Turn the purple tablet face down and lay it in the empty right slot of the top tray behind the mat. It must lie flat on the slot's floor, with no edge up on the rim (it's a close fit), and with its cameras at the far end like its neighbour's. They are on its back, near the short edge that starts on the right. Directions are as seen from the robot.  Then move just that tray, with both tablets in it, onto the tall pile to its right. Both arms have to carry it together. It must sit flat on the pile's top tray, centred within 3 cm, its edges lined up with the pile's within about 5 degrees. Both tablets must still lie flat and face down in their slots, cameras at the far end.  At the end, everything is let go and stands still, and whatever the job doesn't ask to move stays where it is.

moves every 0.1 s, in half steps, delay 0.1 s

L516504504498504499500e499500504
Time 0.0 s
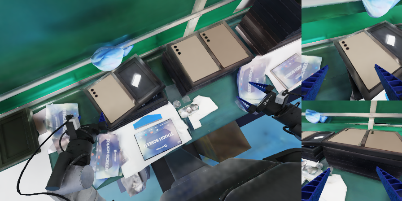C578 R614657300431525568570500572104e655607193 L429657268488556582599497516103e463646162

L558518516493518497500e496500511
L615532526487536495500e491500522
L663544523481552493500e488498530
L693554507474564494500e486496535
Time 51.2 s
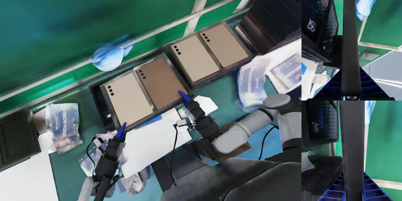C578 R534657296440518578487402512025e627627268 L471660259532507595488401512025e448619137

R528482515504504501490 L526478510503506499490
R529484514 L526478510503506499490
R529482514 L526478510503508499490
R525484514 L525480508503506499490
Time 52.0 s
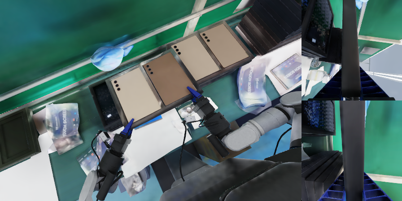C578 R543653300440516579488401511025e636618268 L481656263539506592489401511025e445620141

R529490518502504501490 L527486513503506499490
R531490519 L527486513503506499490
R531490519 L529486514503506499490
R529490518 L527486513503506499490
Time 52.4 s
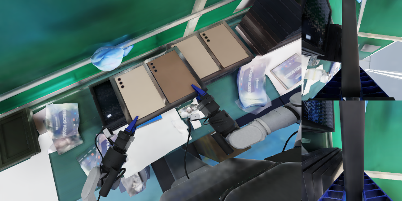C578 R548652303441516579489401512025e640613267 L486654265542506590490401511025e444621144

R528492515 L526488510503506499490
R530494516502502501490 L528490511503506499490
R531496519 L529490514501506498490
R531496519 L529490514501506498490
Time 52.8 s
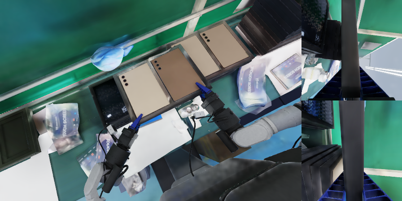C578 R553651305441516579489401512025e644608266 L491653268546506589490401511025e443623147

R531494519504504501490 L529490514503506499490
R531494519 L529490514503506499490
R531496521 L532490512501506498490
R529494520 L528490511501506498490
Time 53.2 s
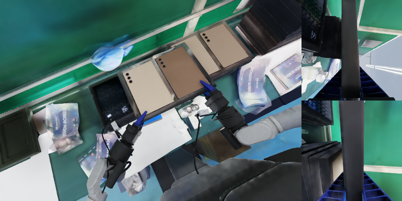C578 R559651307442515580491401512025e646603266 L496653271549506587491401511025e443624152

R529494520 L528490511
R531494521 L530490512
R531494519 L530490512503504499490
R531494519502502501490 L530490512e498506523
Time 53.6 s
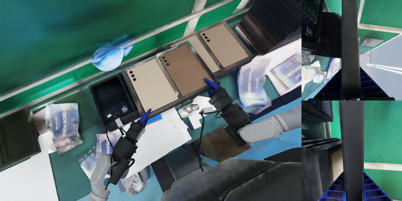C578 R564651310442515580491401512025e649599265 L501652274550506586491401512025e443626155

R533496519 L529490514
R533496519 L531490514500504500490
R531494519 L529490514
R528494517 L525490512
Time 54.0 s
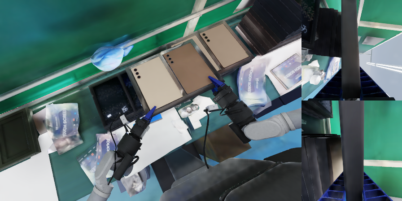C578 R569651313442515580492401513025e650594263 L506652277552506585492401512025e442628160

R528494517 L526492510
R529494518 L527490513
R531494519502504501490 L529490514
R531494519 L529490514
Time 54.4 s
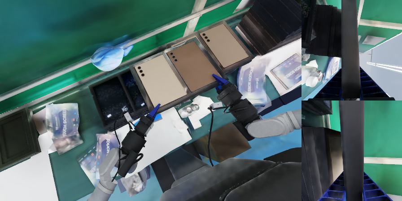C578 R574651315442515580492401513025e652590262 L511652279552506585492401512025e444630163

R531494521 L529490514
R529494518 L527488513502502501490
R529494518 L529488514
R528494517 L525490512
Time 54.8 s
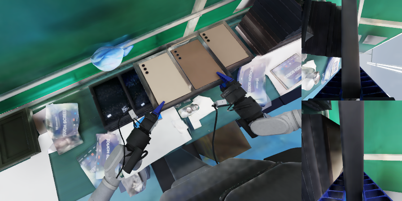C578 R579651318443515580492401513025e652587261 L516651282552507585492401513025e445633167

R528496517 L525490512
R527496519 L526490515
R529494520 L528490515500502500490
R529494520 L528490515
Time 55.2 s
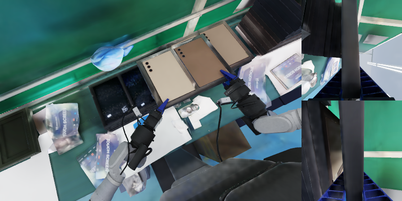C578 R584651321443515580493401514025e653584261 L521651285552507585493401513025e447636170

R529494520 L528490515
R528494522 L526490515
R528494522502502501490 L526490515
R527492519 L525490514
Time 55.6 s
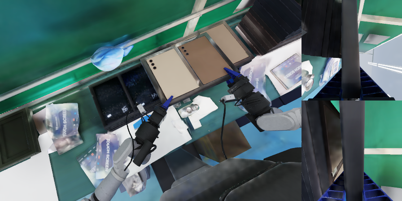C578 R589651324443516580493401514025e653582260 L526651288553508585493401514024e450638175

R526492521 L524490516
R526494521 L526490517
R527494524 L525490518
R527494524 L525490518502502501490
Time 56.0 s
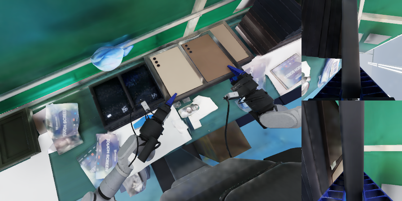C578 R594651327443516581493401514025e654580259 L531651292553508585493401514024e452640179

R527492524 L525488518
R527492524501502498490 L525488518
R527492525 L525490518
R524492522 L521490517501502498490
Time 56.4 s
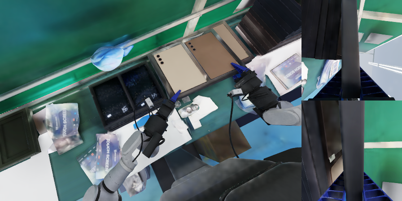C578 R598651331443517581493401515025e654579259 L535650295553509584493401515024e455642184

R524492522 L521490517
R525492525 L523490518
R524492527 L524490520
R523490528 L524490520
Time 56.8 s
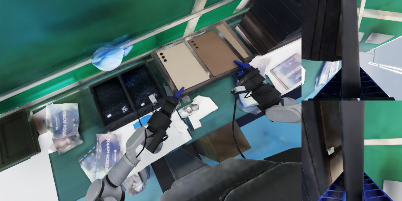C578 R603652334444517581493402516025e654579259 L539651299554510584493401516024e458643189

R524490527503500499490 L524488520
R524492527 L524490520501500498490
R524492527501500498490 L524488520
R522492526 L521490519
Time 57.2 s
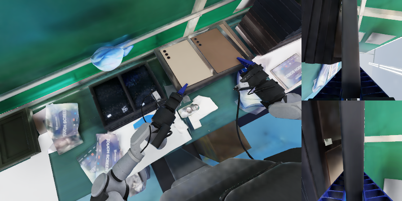C578 R607652339443518581493402517025e654578259 L544651303553510584493402516024e462644194

R523492524 L521490519
R523492524 L521488519
R524492527 L522488521500502500490
R523492528501502498490 L522490521
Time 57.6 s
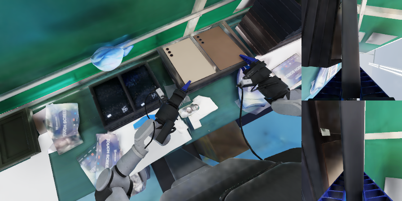C578 R611652342443518580492402517025e653579259 L548651307554511584493402517024e465644198

R523492528 L522490521e524504520
R526490527 L524490520
R523490528 L522488521
R520490525 L518490520
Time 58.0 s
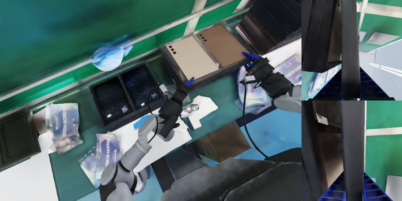C578 R615652347444520580492402518025e653579260 L552651311554511583493402518024e469644202

R519490523 L519490518501500498490
R519490523 L518490515
R517490522501500498490 L516490515
R515490521 L514490514
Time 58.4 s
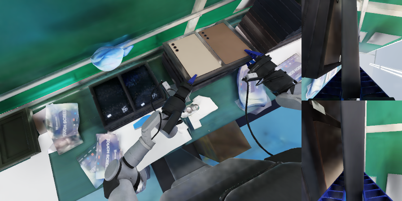C578 R619653350444520580492402519025e653581261 L555651315554512583493402519024e473644206

R514488518 L512488513
R513490516 L511490511
R511490515 L509490510
R511490515 L509490510
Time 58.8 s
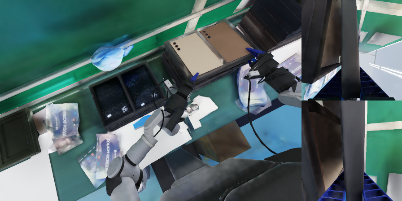C578 R621653352444521580491402519025e653581261 L558651317554512583492402519024e475644208

R511490515 L509488510
R509490514 L507488509
R508490512 L505488509501500496490
R508490512 L506488507
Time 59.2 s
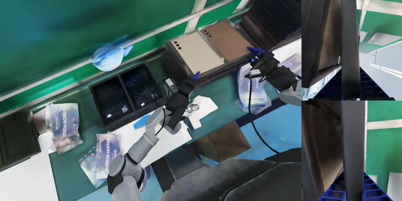C578 R622653354444521580491402519025e652582261 L559651319554512583492402519024e477644209

R508490512 L506488507
R510488513 L508488507e499492513
R510488513 L508488507e499492513
R508490512 L508488507
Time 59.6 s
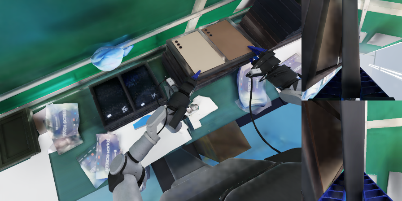C578 R624653355444521580491402519025e652583262 L560651320554512583491402520025e477643211

R508492512 L506490507
R508492512 L506490507
R511490511501502498490 L509490506
R511490511 L509488506
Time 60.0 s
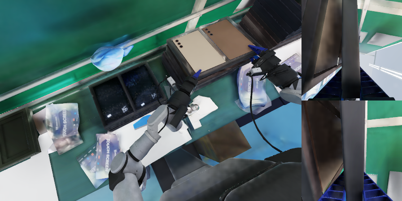C578 R625653356444521580491402519025e652583262 L561651321554512583491402520025e478642212

R507490509 L505488504
R504490506 L501488503
R504492506 L502488501
R504492506 L502488501
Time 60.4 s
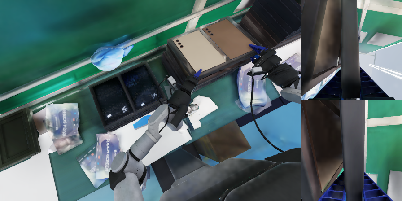C578 R625653357444522580491402520025e652583262 L562651321554512583491402520024e479642213

R504490506 L502488501
R504492506 L502488501
R505494504 L502490501
R504496501 L502492501
R504496501 L502492501
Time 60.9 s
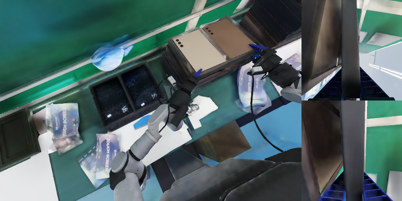C578 R625652357444521580491402519025e652583262 L562651322554512583491402519024e479642213

R504498501 L503494499
R504498501 L503494499
R504498501 L503494499
R504498501 L503494499
R504498501 L503494499
R504498501 L503496499
R504500501 L501496498
L500496500
L500496500
L501496498
R504508501 L503504497
R504516501500498500490 L505512493500498500490
R504520500 L506518491
R504522500500498500490 L506518491499498497490
R504520501 L506518491
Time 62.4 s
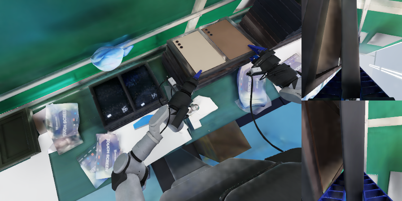C578 R625654357443521580491402519025e651586263 L562653321553512584492402519024e481644211

R504520500501498498490 L506518491501498498490
R504514500498498499514 L505512493500498500514
R504510500498500499511 L504508495498498499510
R501510496498500499508 L501506498498500499507
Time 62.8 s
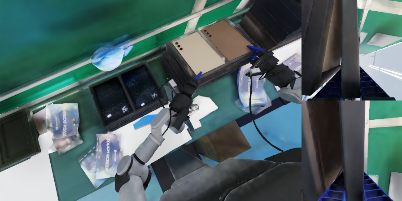C578 R626656358442519579491402517030e651589264 L563655320552510585490402517030e483646208

R494510493 L501510496
R494512493 L501510496
R494512493 L501510496
R503508486495498496510 L496514488490502513509
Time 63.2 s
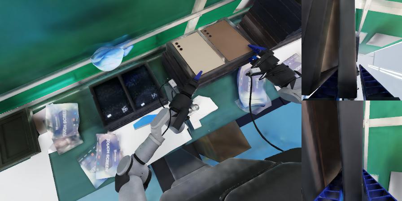C578 R626656358442520579490402517034e651589263 L563655320552510585490402517035e483646209

R513502479494500493510 L491516479486502525509
R517502474488500491512 L491506475487504523511
R515508474483500489507 L489508472486504518506e450464528
R509508482488500491500 L490506481491504512500
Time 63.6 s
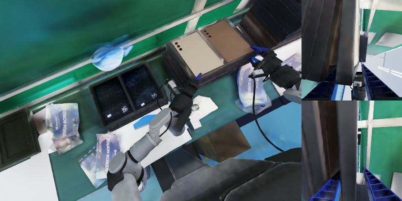C578 R629657354443528578485404523047e652584262 L561657316551525583503404527048e476641212

R505508481490498494500 L492508482493504512500
R509510478488498491500 L489510479490502513500
R514508480488500491500 L489508479491502512500
R511504478491500494500 L487506478494502509500
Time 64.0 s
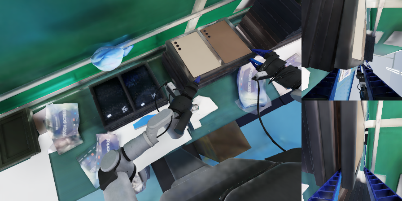C578 R631659350445538575479407531049e653578260 L559658312550534579511406533050e469636215

R513504477495500496500 L481510477495500507500
R515504478495500496500 L482514476493500506500
R518502477 L482514476494500504500
R518500475 L480512475
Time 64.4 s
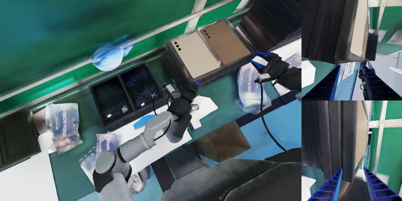C578 R634659346446542573476409534050e654575258 L557657307550538578515408535050e465634215

R515500472 L479512472
R508500484 L485514483
R510494487 L486506486
R511488483 L483500483
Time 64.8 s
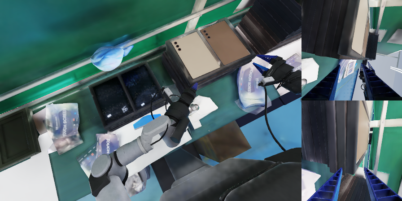C578 R637658342447543573476410535050e654573257 L555657303550538578515408535050e462635212

R513486479 L480496479
R511486478 L480496479
R510486480 L481496482
R507484488 L485492488
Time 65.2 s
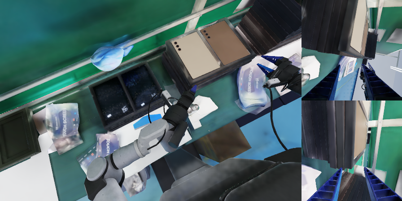C578 R640655339447542573475409535050e654570255 L552654299550538578515408535050e459634210

R503478493 L489486496
R500472496 L490480498
R497472497 L490480498
R497472497 L490482498
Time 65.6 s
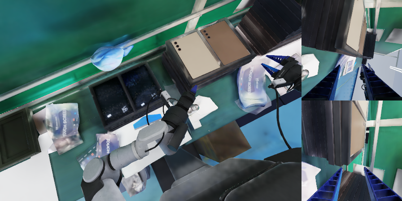C578 R641650337447543573475410535050e654566253 L551649297550538577515408536050e457632210

R499472497 L490480498
R498478499 L489486500e498498499
R496488499 L491498501e501504496
R496498499 L494510500
